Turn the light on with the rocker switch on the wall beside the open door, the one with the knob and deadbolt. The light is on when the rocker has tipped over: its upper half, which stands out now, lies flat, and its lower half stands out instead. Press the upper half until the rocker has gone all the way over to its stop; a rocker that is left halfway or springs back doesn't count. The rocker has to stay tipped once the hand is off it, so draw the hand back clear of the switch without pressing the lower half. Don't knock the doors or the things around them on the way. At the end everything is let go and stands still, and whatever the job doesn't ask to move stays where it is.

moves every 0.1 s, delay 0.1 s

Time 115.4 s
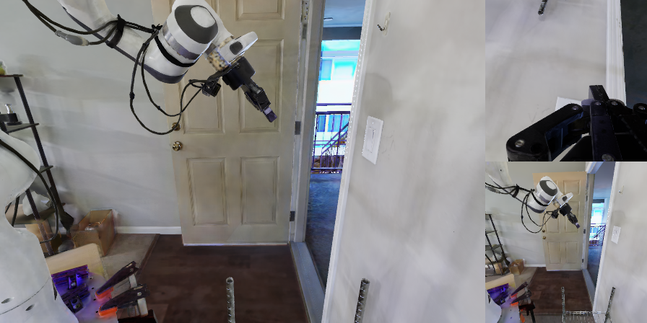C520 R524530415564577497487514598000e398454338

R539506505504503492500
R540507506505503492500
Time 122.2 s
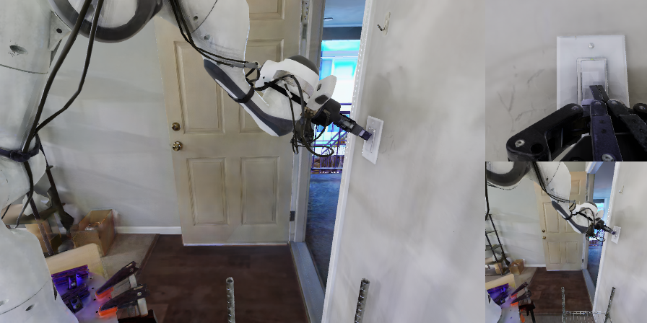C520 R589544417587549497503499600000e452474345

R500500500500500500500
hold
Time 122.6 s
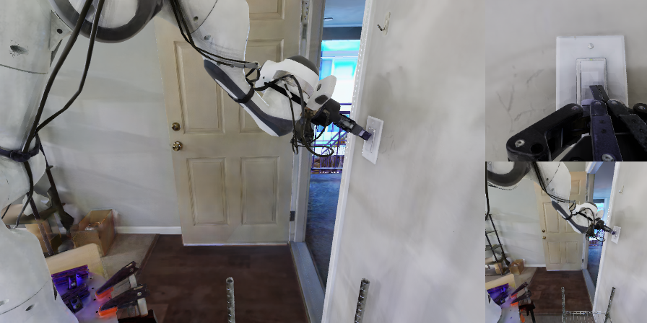C520 R589544417587549498503499600000e452474345

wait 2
R489494500
R478488500
R465481499500500500540
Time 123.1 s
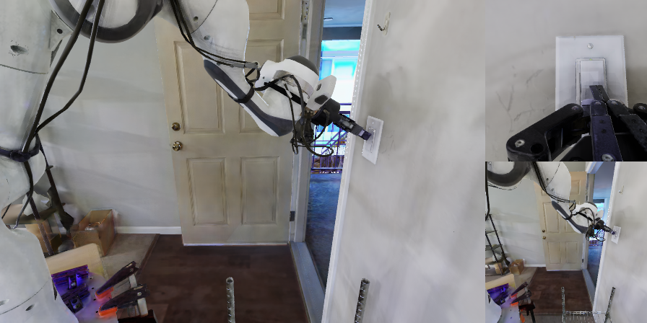C520 R589544418587549498503499600000e451474346

R455476497500500500540
R450476495499501501540
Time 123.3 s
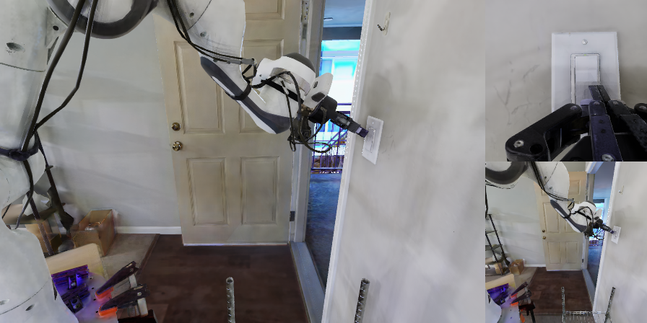C520 R585540419588548499502499600012e448472346

R451479493499501502540
R455484491499502502540
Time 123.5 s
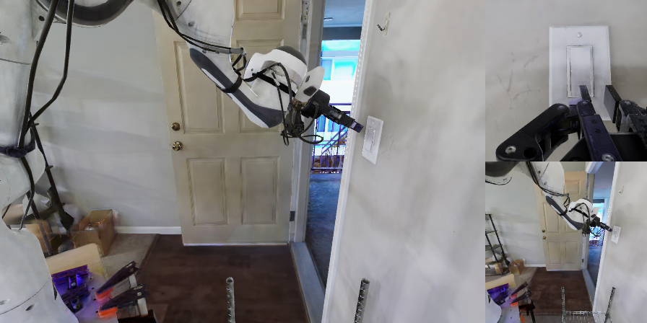C520 R580536420588547499502499600030e444468345

R461489490499502503540
R467493490499502503540
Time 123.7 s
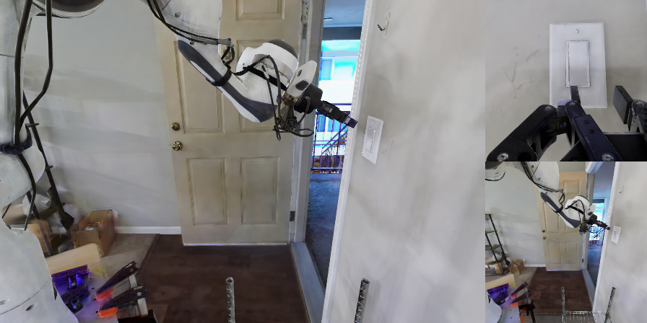C520 R576533420588547499502499600049e440466345

R472496491499502503539
R475497492499501503529
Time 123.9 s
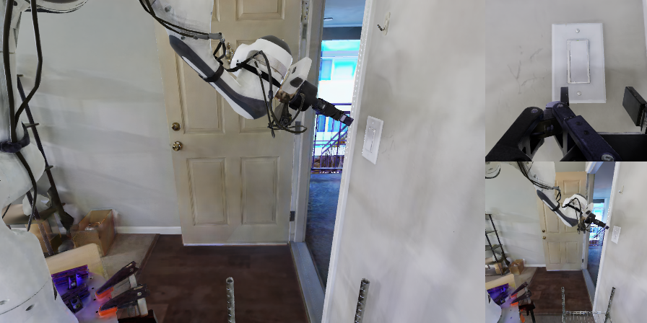C520 R573532419588547499502499600067e437464344

R477498493499501502520
R478498494499501502511
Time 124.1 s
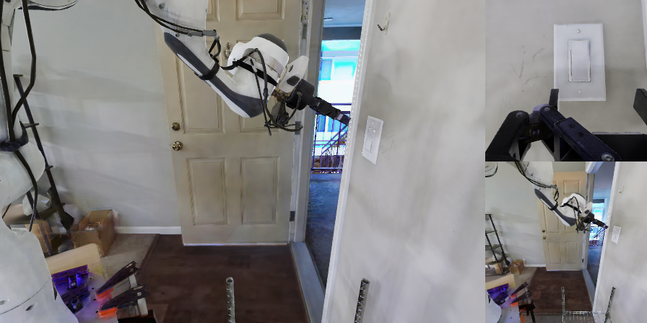C520 R571532419588547499502499600086e435463344

R478497495
R479497495
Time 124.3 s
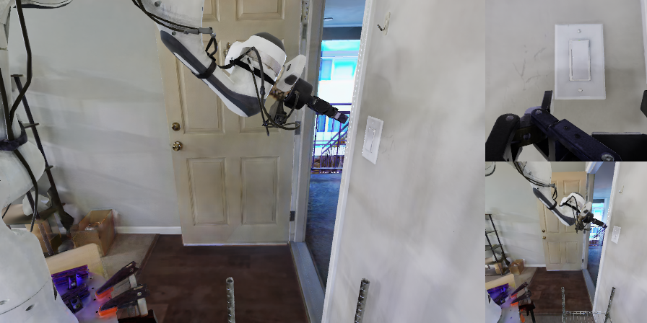C520 R570531419588547499502499600087e434463344

R481498495
R484500495
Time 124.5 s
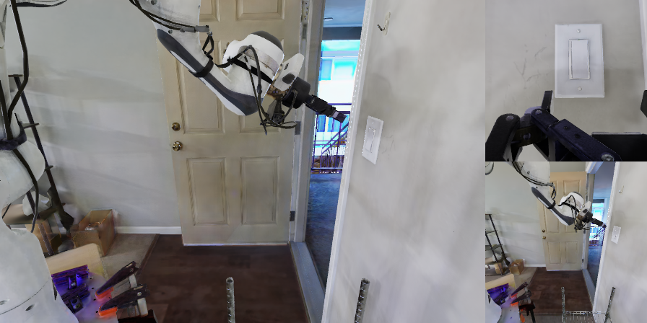C520 R569530419588547499502499600087e433462344

R486501495500501503500
R488502496500501503500
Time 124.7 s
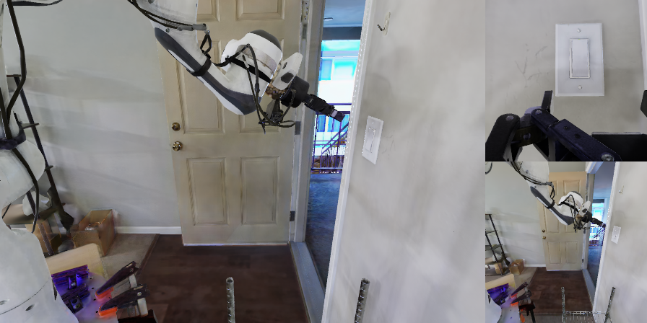C520 R568530419588547498502499600087e432462343

R488502496
R489502496
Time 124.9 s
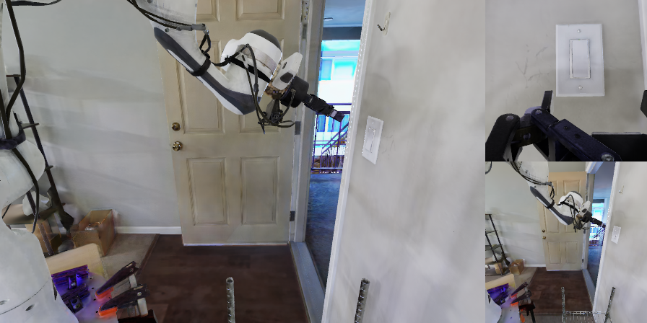C520 R568530418588548498503498600087e432462343

R490501496
R493500496
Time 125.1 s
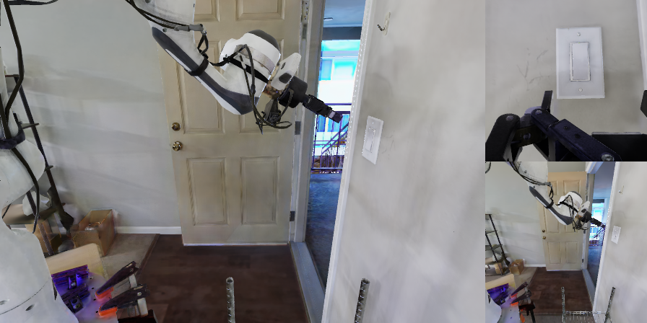C520 R566531418587549498503498600087e431461343

R497499497
R500500498
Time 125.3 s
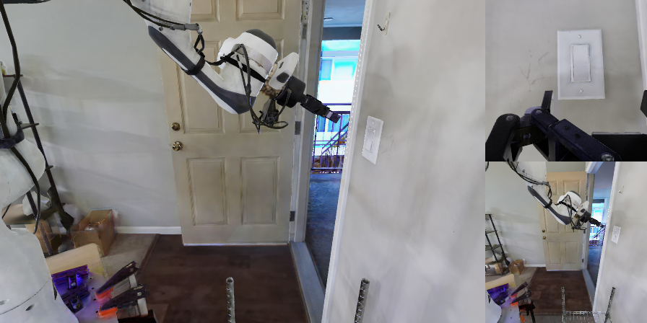C520 R565531418587549498503498600087e430461343

hold
R502501501
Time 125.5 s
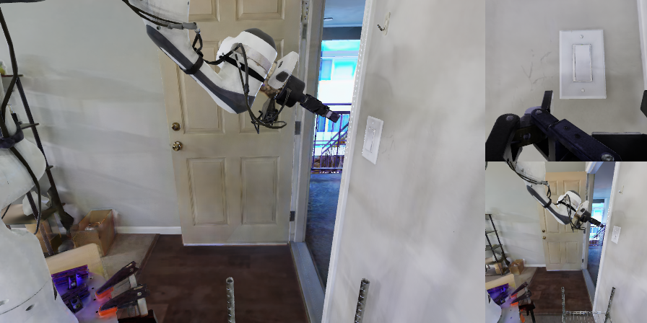C520 R565530417587549498503499600087e429461343

R502501501
R502500502
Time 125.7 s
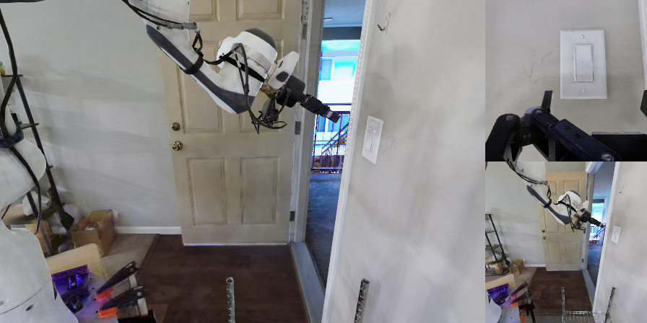C520 R565530417587549498503499600087e429461343

R502500502
R502500502
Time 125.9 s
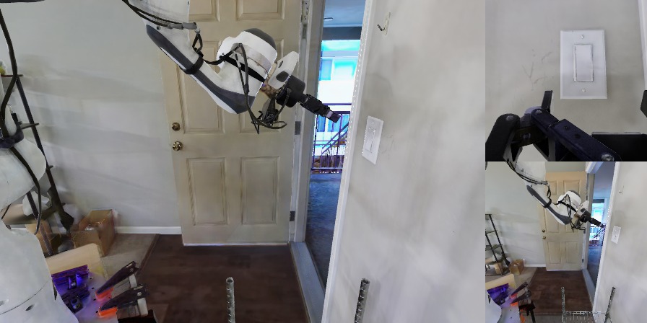C520 R565530417587549498503500600087e429461343

R502500502
R502500502
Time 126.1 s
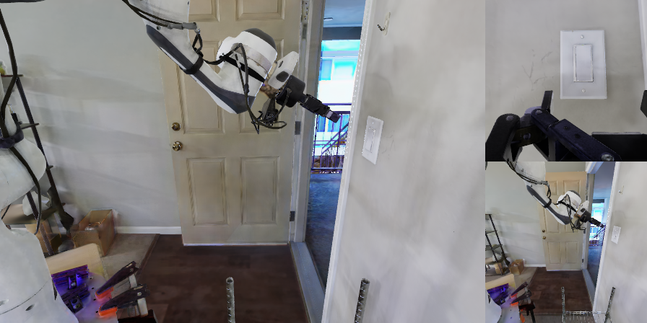C520 R565530417587549498503500600087e429461343

R502500502
R502500502
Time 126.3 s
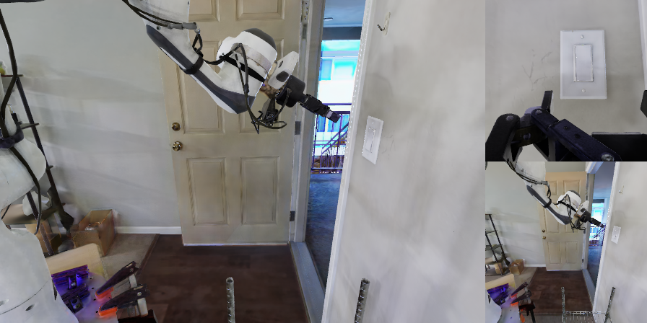C520 R565530417587549498503500600087e429461343

R502500502
R502500502
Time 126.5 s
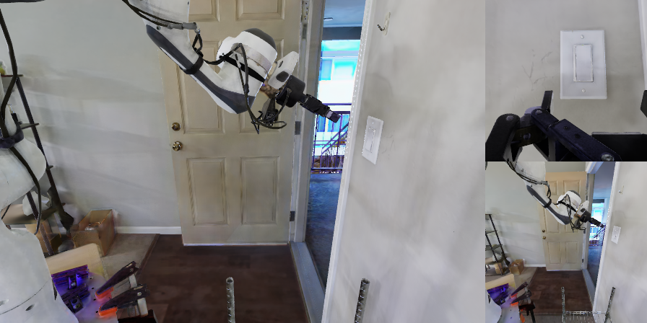C520 R565530417587549498503499600087e429461343

R502501502
R501501502
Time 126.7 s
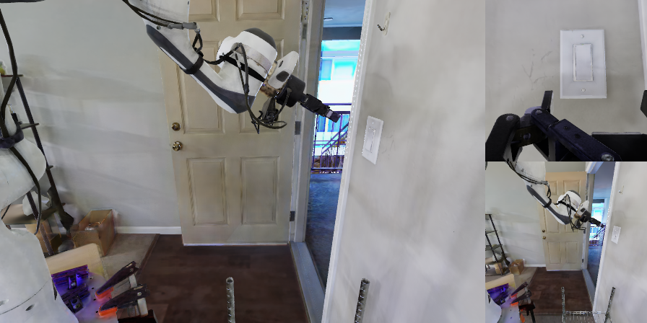C520 R565530417587549498503499600087e429461343

R501501501
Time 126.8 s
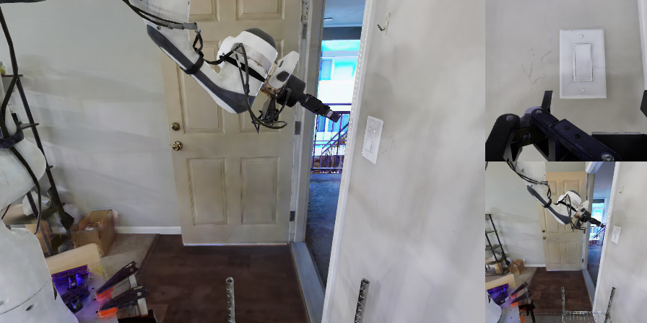C520 R565530417587549498503499600087e430461343

done
